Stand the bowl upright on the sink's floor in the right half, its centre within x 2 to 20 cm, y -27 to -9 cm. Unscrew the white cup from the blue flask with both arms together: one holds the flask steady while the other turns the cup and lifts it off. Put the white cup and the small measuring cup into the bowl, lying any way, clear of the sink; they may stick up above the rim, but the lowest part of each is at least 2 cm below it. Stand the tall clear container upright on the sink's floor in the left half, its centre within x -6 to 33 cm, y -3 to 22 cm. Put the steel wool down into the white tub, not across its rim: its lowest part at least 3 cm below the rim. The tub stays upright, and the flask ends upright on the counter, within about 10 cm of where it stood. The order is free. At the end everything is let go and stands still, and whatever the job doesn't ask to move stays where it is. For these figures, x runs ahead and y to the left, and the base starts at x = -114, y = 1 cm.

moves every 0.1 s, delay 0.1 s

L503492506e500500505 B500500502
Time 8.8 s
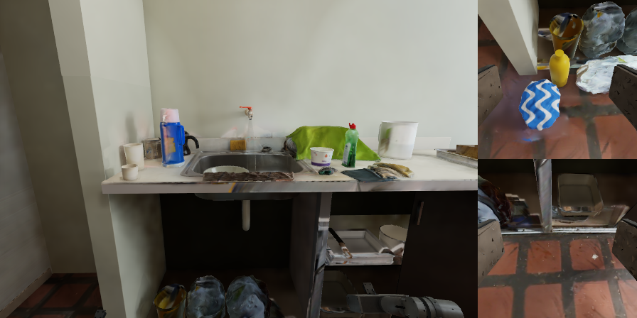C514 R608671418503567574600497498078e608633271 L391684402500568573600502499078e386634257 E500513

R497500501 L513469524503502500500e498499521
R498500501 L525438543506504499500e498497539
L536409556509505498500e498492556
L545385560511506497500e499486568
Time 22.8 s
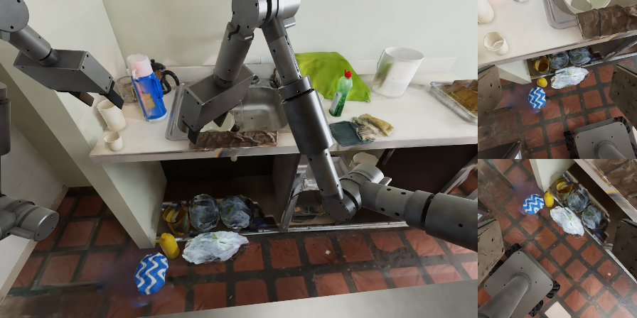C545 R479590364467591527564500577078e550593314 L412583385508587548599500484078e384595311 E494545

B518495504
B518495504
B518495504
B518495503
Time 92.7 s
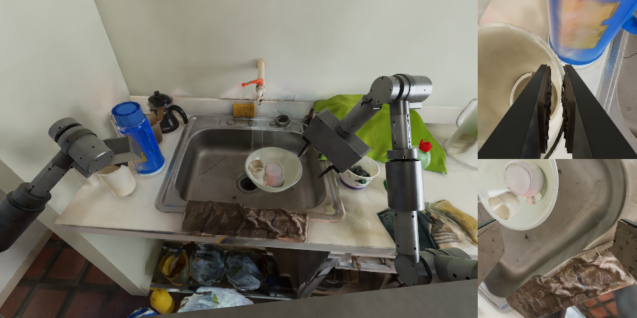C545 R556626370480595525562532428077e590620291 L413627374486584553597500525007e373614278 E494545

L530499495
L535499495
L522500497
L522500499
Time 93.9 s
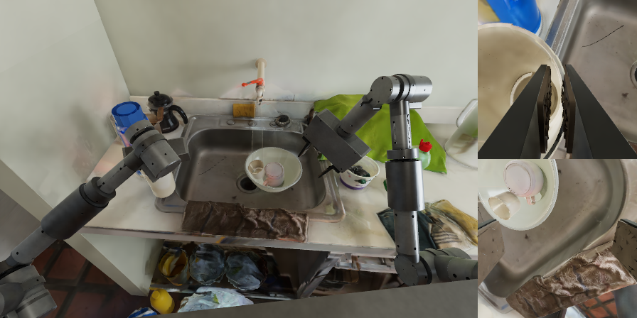C545 R556626370480595525562532428077e590620291 L446628374485584553596500526007e395612288 E494545

L532502515
L520501509
L520501510
L527503514
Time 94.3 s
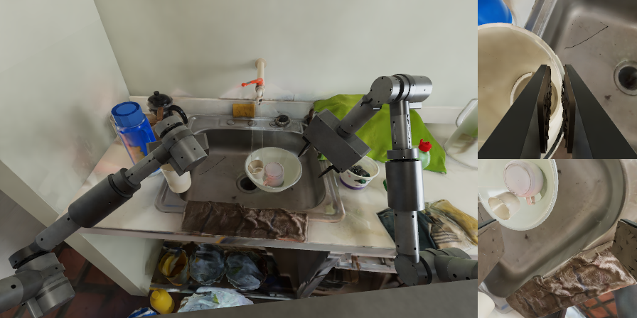C545 R556626370480595525562532428077e590620291 L458629380485584553597500526007e404609293 E494545

L531502516
L520500510
L519505509
L525512513
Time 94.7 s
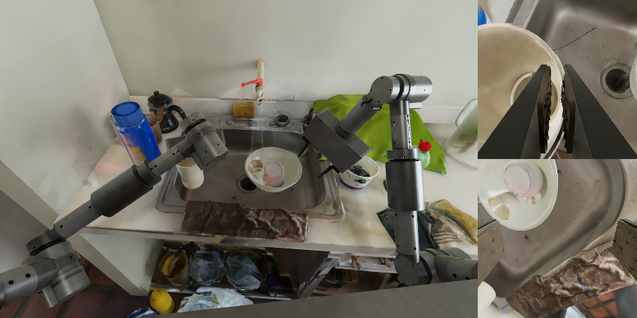C545 R556626370480595525562532428077e590620291 L468632385485584553596500526007e412605298 E494545

L523510512
L518517508
L514527506
L511524504
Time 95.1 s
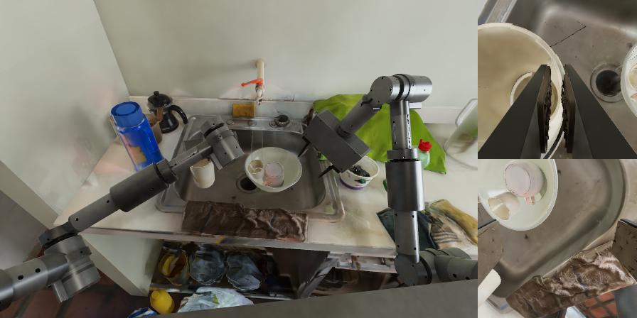C545 R556626370480595525562532428077e590620291 L477638389486583553597500526007e417603299 E494545

L506526501e498499501
L503531500e495501499
L502533500
L501535500
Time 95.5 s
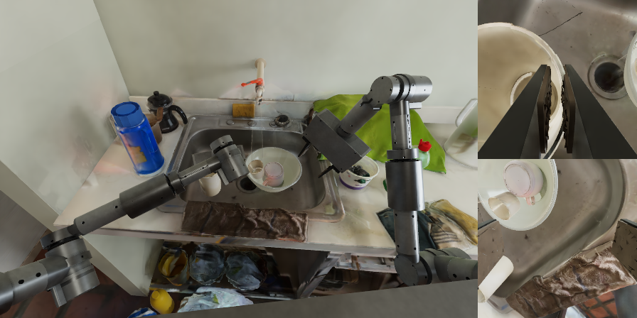C545 R556626370480595525562532428077e590620291 L480650390486583553597499525007e418603298 E494545

L501535499
L501522499
L501517499
L500520500e498498502
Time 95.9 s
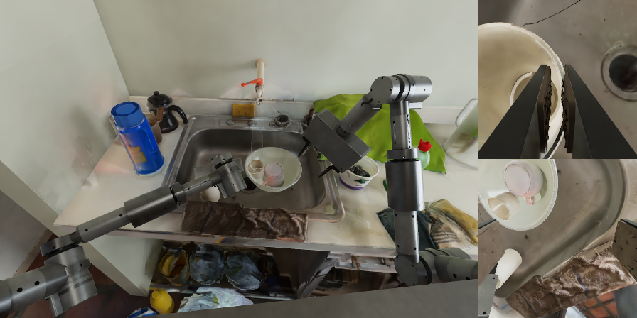C545 R556626370480595525562532428077e590620291 L479663390485584553596500526007e418605295 E494545

L501516499e497497503
L500511500
L500507500
L500505500
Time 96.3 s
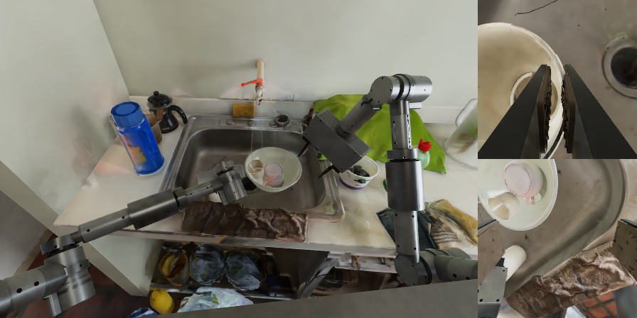C545 R556626370480595525562532428077e590620291 L481669389486584553597500526007e418605296 E494545

L500503500500500500523
L500500500500500500523
L500499500500500500509
hold
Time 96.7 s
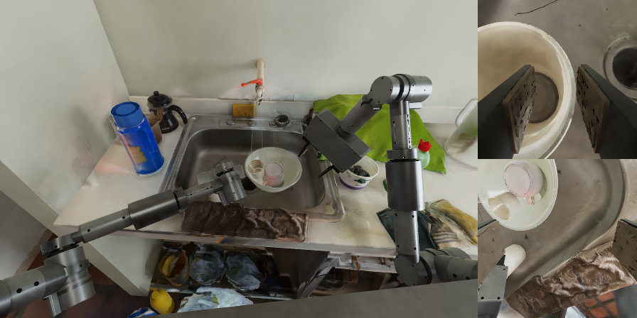C545 R556626370480595525562532428077e590620291 L480670390486583553597500526029e418605296 E494545

hold
hold
L499484497500500500512
L499469493500500500512
L497461489500500500513
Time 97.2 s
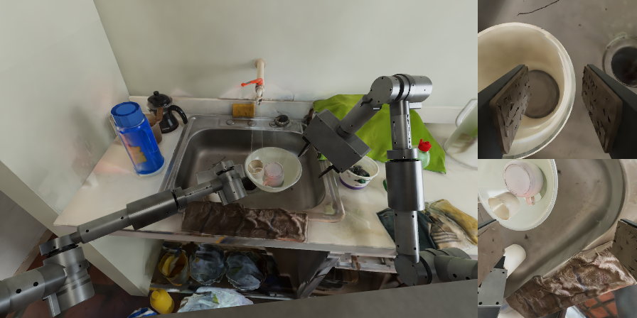C545 R556626370480595525562532428077e590620291 L481666388486584553597500526039e417605296 E494545

L495458487500500500510e487497507
L493454483500499500511e487497506
L491452480500500500509
L492450479501500500512
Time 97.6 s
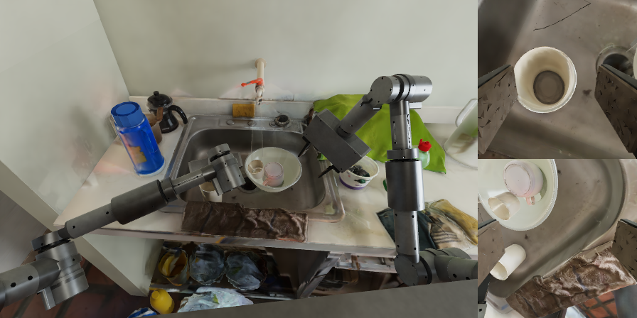C545 R556626370480595525562532428077e590620291 L478647381486584553597500526057e413604298 E494545

L492450478501500500510
L493456480500500500511
L494462483500500500509
L496473489
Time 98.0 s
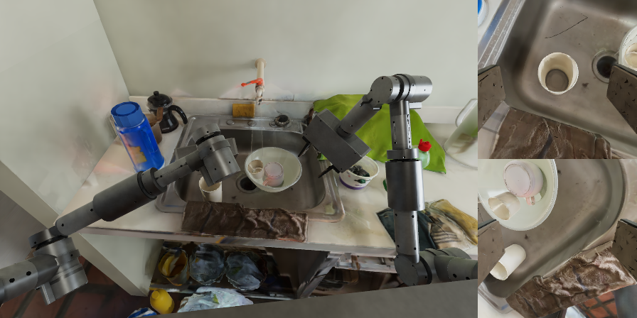C545 R556626370480595525562532428077e590620291 L475627373486583554597500526076e411604299 E494545

L497483493
L498491497
L500497499
hold
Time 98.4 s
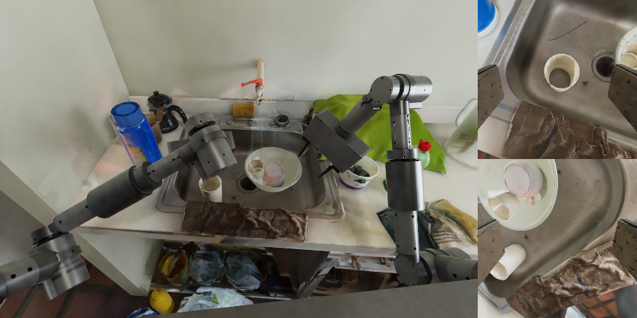C545 R556626370480595525562532428077e590620291 L474620370486583554597500526077e412603300 E494545

hold
hold
hold
hold
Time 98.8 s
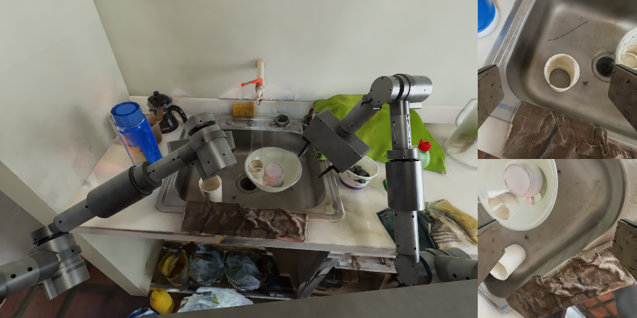C545 R556626370480595525562532428077e590620291 L474620370486583554597500526077e412602300 E494545

hold
hold
hold
hold
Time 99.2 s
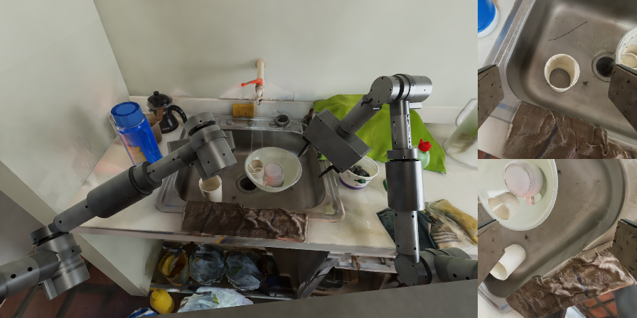C545 R556626370480595525562532428077e590620291 L474620370486583554597500526077e412602300 E494545

hold
hold
hold
hold
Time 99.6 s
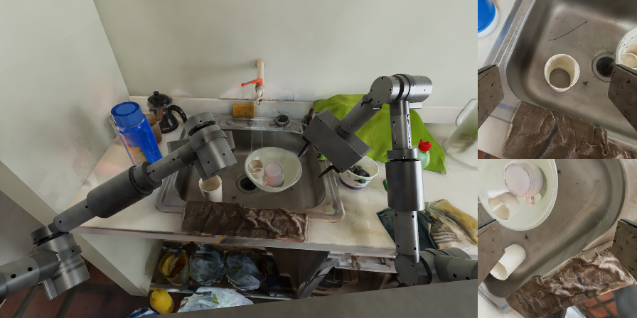C545 R556626370480595525562532428077e590620291 L474620370486583554597500526077e412602300 E494545

done
